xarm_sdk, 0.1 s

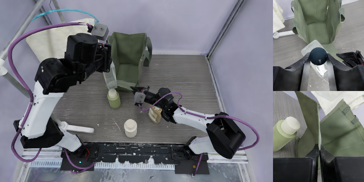R 281 20 229, 39 92 2, 63 -28 72, 3. L 275 117 459, 89 -24 -40, -28 -96 -4, 33. Camera -146 -9 909, 52 0 -86, 2 -100 0
right.set_servo_cartesian([280.7, 20.2, 228.8, 88.5, -43.9, 158.0])
right.set_gripper_position(27)
left.set_servo_cartesian([274.6, 117.4, 459.2, -175.0, -66.6, -20.9])
left.set_gripper_position(325)

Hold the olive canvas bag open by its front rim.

right.set_gripper_position(0)
left.set_servo_cartesian([307.7, 99.6, 467.6, -178.2, -70.1, -19.0])
left.set_gripper_position(0)
